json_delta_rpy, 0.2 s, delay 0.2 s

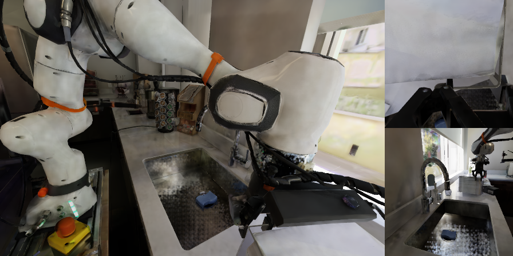R 419 -466 177, -2 4 -100, -94 35 3, 51. Camera 179 -613 490, 43 84 -33, 89 -44 5

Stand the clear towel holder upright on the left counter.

{"arm": {"position": {"x": -0.1, "y": -0.3, "z": 1.6}, "grip": 0.12}}
